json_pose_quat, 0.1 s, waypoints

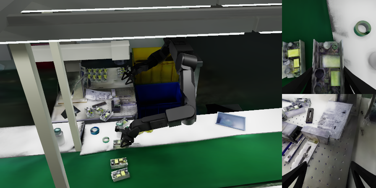R 406 -187 102, 76 28 -58, 35 -94 1, 80. L 458 493 55, 56 -2 -83, -4 -100 0, 49. Camera 455 1631 1210, -9 -82 -56, -99 10 0
{"right": {"position": [0.406, -0.187, 0.102], "rotation": [0.078, -0.874, -0.161, -0.451], "gripper": 0.080}, "left": {"position": [0.458, 0.493, 0.055], "rotation": [0.005, 0.955, -0.022, 0.295], "gripper": 0.049}}

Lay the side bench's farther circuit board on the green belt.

{"right": {"position": [0.407, -0.187, 0.102], "rotation": [0.078, -0.875, -0.160, -0.450], "gripper": 0.079}, "left": {"position": [0.470, 0.508, 0.020], "rotation": [0.009, 0.956, -0.034, 0.292], "gripper": 0.005}}
